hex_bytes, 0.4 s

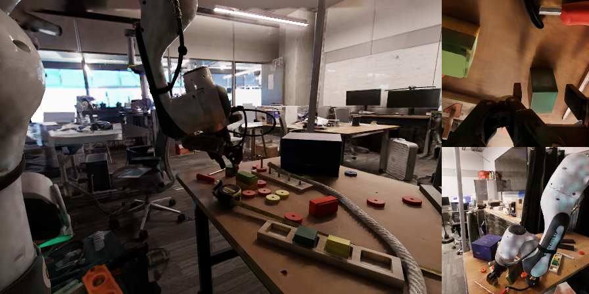R 24 222 726, 26 90 34, -80 0 61, 49. Camera 255, -1 20 98, 100 3 0

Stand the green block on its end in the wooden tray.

8127F9826800800800676
